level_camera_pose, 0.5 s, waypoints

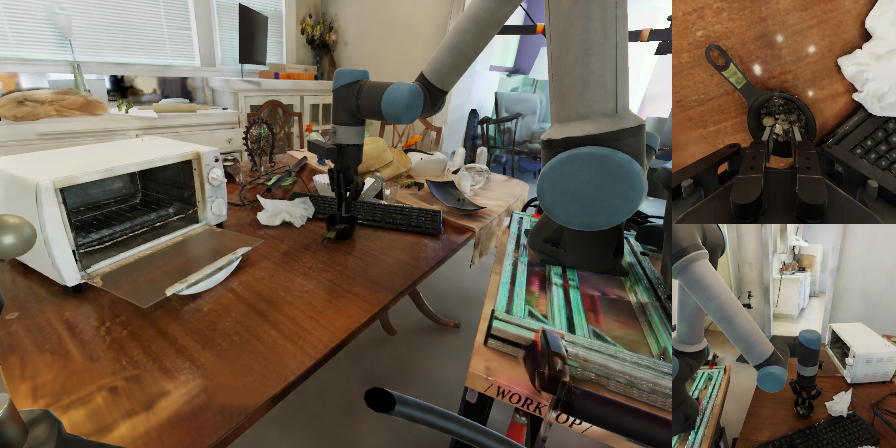R 32 297 768, 0 100 0, -51 0 86, 21. Camera 374, 2 41 91, 100 -4 0
R508574442500600500449500586021

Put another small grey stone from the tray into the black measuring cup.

R547570478507600501498499600021
